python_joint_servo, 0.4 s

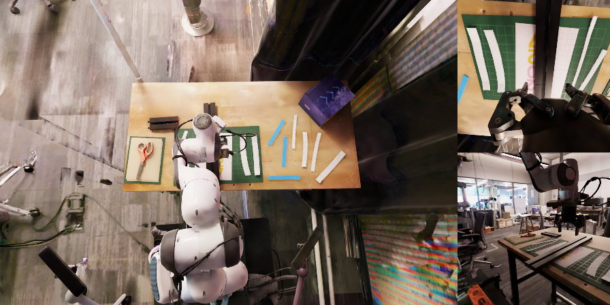R joints 13 11 -11 -125 -1 136 1, 557 15 88, -1 0 -100, -3 100 0, 87. Camera 225 -60 1308, 24 -1 -97, -3 -100 0
arm.servo_j([0.220, 0.197, -0.189, -2.175, -0.011, 2.373, 0.010])
arm.gripper.move(0.087)

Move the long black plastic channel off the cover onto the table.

arm.servo_j([0.212, 0.267, -0.181, -2.202, 0.005, 2.471, -0.025])
